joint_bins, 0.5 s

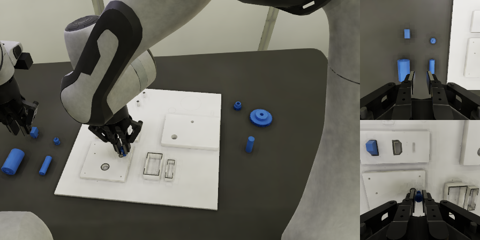R joints 30 18 11 -133 -6 143 16, 371 69 52, -10 -8 -99, -27 -96 11, 11. L joints 4 -7 2 -155 1 148 -24, 403 292 126, 0 0 -100, -26 -97 0, 21. Camera -151 5 702, 67 -10 -74, -15 -99 0

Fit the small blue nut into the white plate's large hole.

130 128 126 128 129 128 127 1 128 128 128 128 128 128 128 65
